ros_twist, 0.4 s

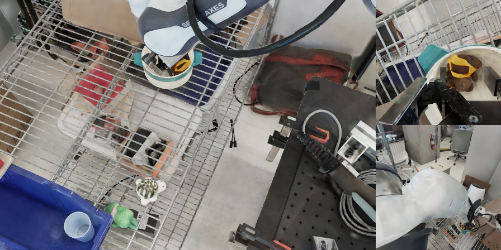R 655 -160 31, -17 -10 -98, 35 93 -16, 54. Camera 371 351 848, 20 -41 -89, -90 -45 0

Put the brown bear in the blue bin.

twist: {linear: {x: -0.002, y: -0.002, z: 0.022}, angular: {x: 0.08, y: -0.04, z: -0.02}}
gripper: {position: 0.055}
